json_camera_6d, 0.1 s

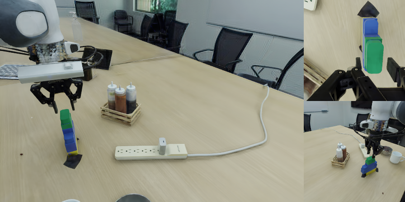R -286 24 547, -5 84 54, -92 17 -36, 46. Camera 502, 6 -85 -53
{"arm": {"position": [-0.286, 0.024, 0.547], "rotation": [0.396, 0.516, -0.759, -0.917, 0.174, -0.360], "gripper": 0.046}}

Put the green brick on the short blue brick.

{"arm": {"position": [-0.286, -0.015, 0.519], "rotation": [0.419, 0.501, -0.757, -0.905, 0.164, -0.392], "gripper": 0.046}}
